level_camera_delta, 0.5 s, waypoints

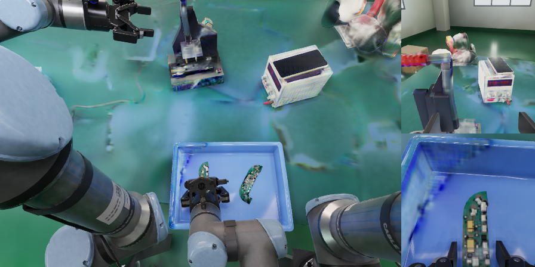R -40 742 138, -5 82 57, 100 0 9, 48. L -168 450 546, 92 34 16, 17 0 -98, 87. Camera 764, -7 91 40, 100 7 0

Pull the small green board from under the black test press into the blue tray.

R500433500500500500540 L500500500500500500501
